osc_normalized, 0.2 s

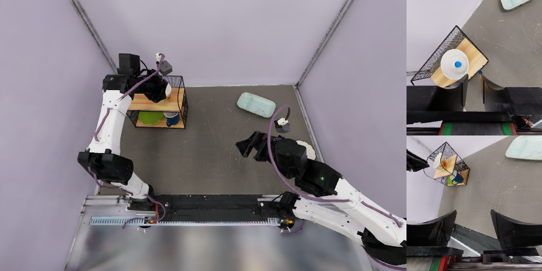R 193 -117 263, 80 44 -40, 19 -83 -53, 91. L 410 246 298, 62 -42 -66, -67 -72 -18, 32. Camera -104 20 854, 49 6 -87, 5 -100 -3

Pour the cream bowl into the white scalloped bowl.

[0.000, 0.000, 0.000, 0.000, 0.000, 0.000, -1.00, 0.033, 0.011, -0.003, 0.032, 0.013, -0.015, 0.32]
